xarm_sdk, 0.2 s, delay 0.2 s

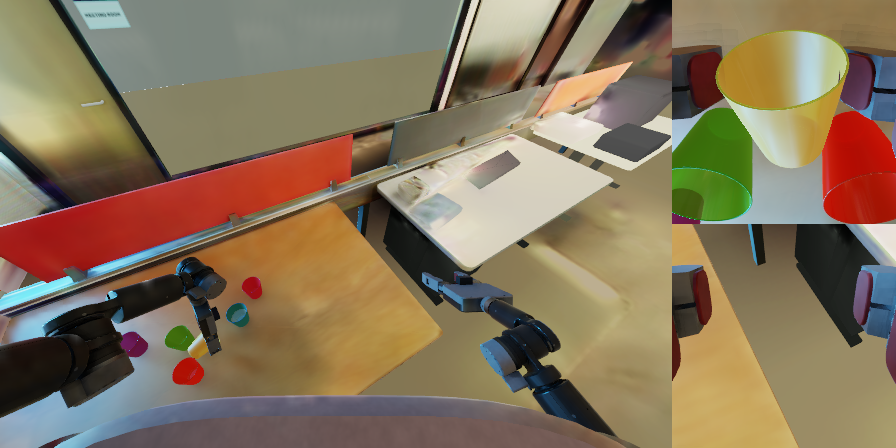R 529 -399 205, 72 1 -69, 1 -100 -1, 105. L 358 477 39, -14 19 -97, -81 -59 0, 61. Base. Camera 78 2 972, 69 0 -73, 0 -100 0
right.set_servo_cartesian([528.7, -399.2, 205.3, -179.4, -46.3, 0.3])
right.set_gripper_position(842)
left.set_servo_cartesian([358.2, 476.5, 38.5, 179.8, 13.7, -54.2])
left.set_gripper_position(489)
base.move(0.0, 0.0, 0.0)

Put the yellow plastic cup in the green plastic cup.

right.set_servo_cartesian([528.8, -399.2, 205.3, -179.4, -46.4, 0.4])
left.set_servo_cartesian([378.5, 459.2, 60.0, 181.4, 4.3, -53.6])
left.set_gripper_position(85)
